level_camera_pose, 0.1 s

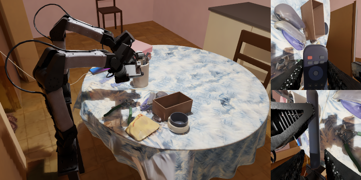R -61 572 949, 10 69 72, 17 70 -69, 40. L 4 585 994, 57 61 -55, 19 -75 -63, 46. Camera 770, 0 57 82, 100 0 0
R485643487510569572517570431040 L501646498557561445519425437046

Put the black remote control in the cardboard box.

R487645490513567573518571432041 L501646498557561445519425437041
